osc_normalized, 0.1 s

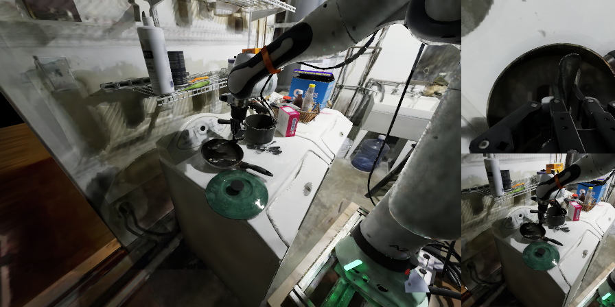R 576 72 99, 2 8 -100, -95 30 1, 15. Camera 79 477 478, 65 -49 -58, -60 -80 2

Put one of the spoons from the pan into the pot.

[-0.027, -0.125, 0.100, -0.020, 0.025, -0.141, 1.00]
